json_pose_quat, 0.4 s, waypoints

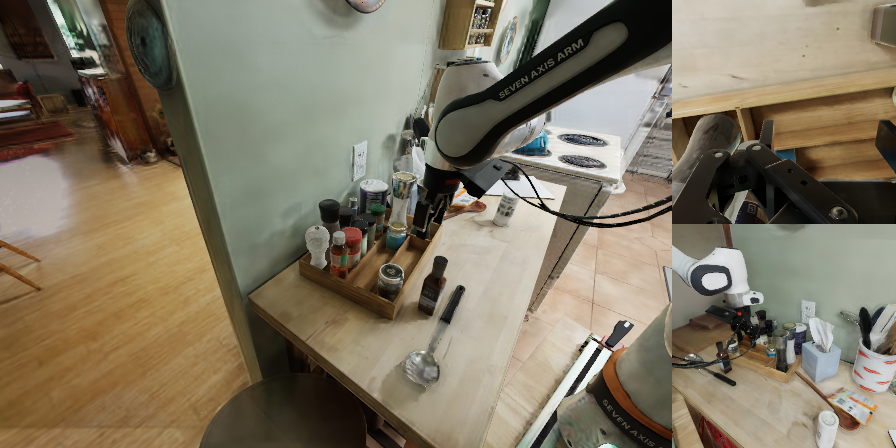R 420 -18 144, 2 -1 -100, -20 98 -2, 77. Camera 105 481 533, 67 -48 -57, -58 -81 0
{"arm": {"position": [0.420, -0.018, 0.144], "rotation": [0.007, -0.101, 0.995, -0.007], "gripper": 0.077}}

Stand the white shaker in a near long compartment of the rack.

{"arm": {"position": [0.412, -0.154, 0.148], "rotation": [-0.002, -0.007, 1.000, -0.001]}}
